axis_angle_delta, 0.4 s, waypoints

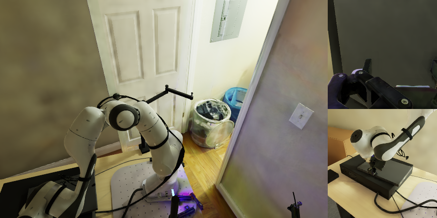R -37 570 32, 54 6 -84, -84 -6 -54, 84. Camera -550 181 1000, 73 -21 -65, -27 -96 0

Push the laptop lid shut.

position: -2.0 -0.1 -1.0; rotation: -0.57 -0.14 -0.81 0.9
